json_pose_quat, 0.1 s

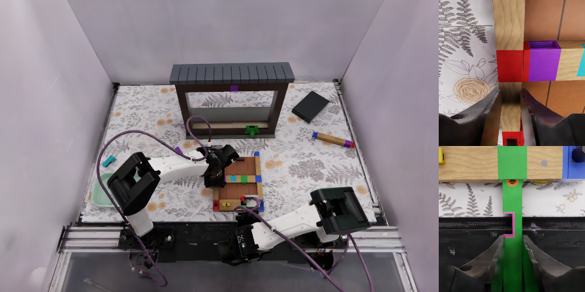R 41 -52 33, 69 0 -72, -1 -100 0, 18. L 195 58 27, 26 -3 -97, -1 -100 3, 20. Camera -179 23 949, 51 2 -86, 0 -100 -2
{"right": {"position": [0.041, -0.052, 0.033], "rotation": [0.000, 0.928, -0.004, 0.372], "gripper": 0.018}, "left": {"position": [0.195, 0.058, 0.027], "rotation": [0.017, 0.991, -0.002, 0.131], "gripper": 0.020}}

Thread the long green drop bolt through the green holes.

{"right": {"position": [0.047, -0.052, 0.034], "rotation": [0.001, 0.926, -0.005, 0.376], "gripper": 0.000}, "left": {"position": [0.192, 0.069, 0.021], "rotation": [-0.005, 0.992, -0.008, 0.123], "gripper": 0.000}}
